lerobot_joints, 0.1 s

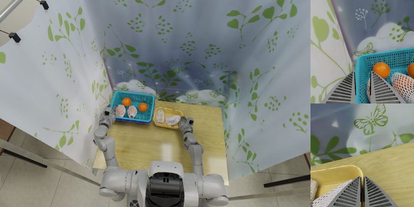R joints -66 -3 -5 -124 31 -46 -24, 572 -169 65, 83 5 -55, -11 -96 -26, 5. L joints 61 -2 -24 -140 34 55 -51, 550 394 213, 89 3 -45, -6 -98 -20, 34. Camera -88 44 1333, 52 2 -85, 6 -100 2
{"right_j1.pos": -66.0, "right_j2.pos": -3.3, "right_j3.pos": -4.5, "right_j4.pos": -123.7, "right_j5.pos": 30.6, "right_j6.pos": -46.2, "right_j7.pos": -23.6, "right_grip.pos": 4, "left_j1.pos": 61.1, "left_j2.pos": -2.0, "left_j3.pos": -23.9, "left_j4.pos": -140.4, "left_j5.pos": 34.2, "left_j6.pos": 54.6, "left_j7.pos": -50.7, "left_grip.pos": 29}

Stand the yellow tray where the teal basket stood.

{"right_j1.pos": -66.3, "right_j2.pos": -2.8, "right_j3.pos": -2.7, "right_j4.pos": -127.2, "right_j5.pos": 31.9, "right_j6.pos": -49.1, "right_j7.pos": -24.7, "right_grip.pos": 0, "left_j1.pos": 61.1, "left_j2.pos": -2.0, "left_j3.pos": -23.9, "left_j4.pos": -140.4, "left_j5.pos": 34.2, "left_j6.pos": 54.6, "left_j7.pos": -50.7, "left_grip.pos": 29}
